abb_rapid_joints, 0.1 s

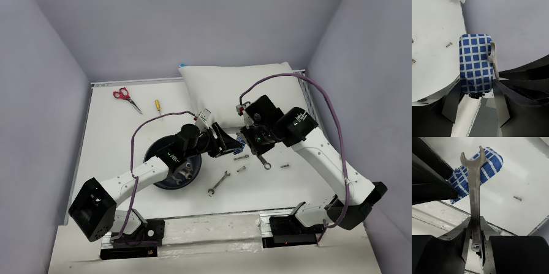R joints 39 83 98 -81 3 7, 214 -129 262, 33 21 -92, 53 -85 0, 14. L joints -46 81 52 13 20 -70, 243 -64 232, 39 -88 -26, -10 -33 94, 51. Camera -111 41 969, 47 -1 -88, -3 -100 -1
T_ROB_R: MoveAbsJ [39.1,83.1,98.0,-81.3,2.9,7.3], vmax, fine, tool0;
T_ROB_R: g_MoveTo 14.5;
T_ROB_L: MoveAbsJ [-45.7,81.2,51.6,13.0,19.7,-70.5], vmax, fine, tool0;
T_ROB_L: g_MoveTo 51.2;

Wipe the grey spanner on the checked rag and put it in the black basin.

T_ROB_R: MoveAbsJ [39.1,83.1,97.9,-81.1,2.5,6.9], vmax, fine, tool0;
T_ROB_R: g_MoveTo 0.0;
T_ROB_L: MoveAbsJ [-51.5,79.5,51.7,13.0,18.9,-72.0], vmax, fine, tool0;
T_ROB_L: g_MoveTo 11.6;
